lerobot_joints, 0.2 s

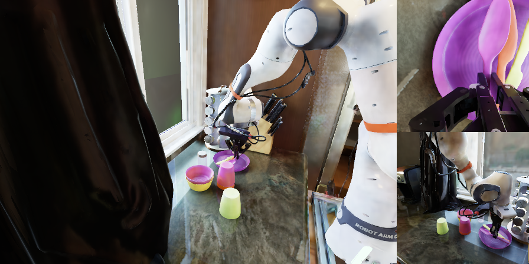R joints 2 23 -34 -131 25 150 44, 431 -302 42, 0 -1 -100, 99 -12 0, 11. Camera 234 544 534, 40 -83 -39, -90 -44 0
{"j1.pos": 1.6, "j2.pos": 23.2, "j3.pos": -34.3, "j4.pos": -131.4, "j5.pos": 25.0, "j6.pos": 149.6, "j7.pos": 44.1, "grip.pos": 13}

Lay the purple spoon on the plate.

{"j1.pos": 1.6, "j2.pos": 23.2, "j3.pos": -34.3, "j4.pos": -131.4, "j5.pos": 25.0, "j6.pos": 149.6, "j7.pos": 44.1, "grip.pos": 28}
